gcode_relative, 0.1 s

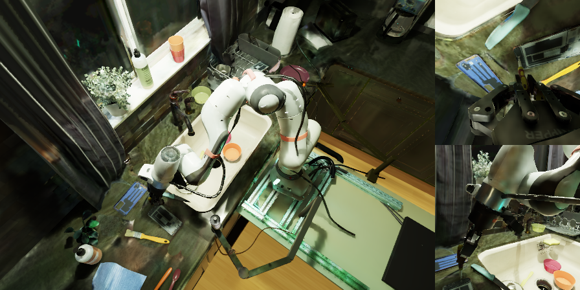R 544 -396 94, 38 -18 -91, 38 92 -2, 19. Camera 652 64 1182, -41 -32 -85, -62 79 0

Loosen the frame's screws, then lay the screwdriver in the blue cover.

G91 G1 X-0.1 Y-0.6 Z0.0 A0.2 B0.0 C3.8 S0.0
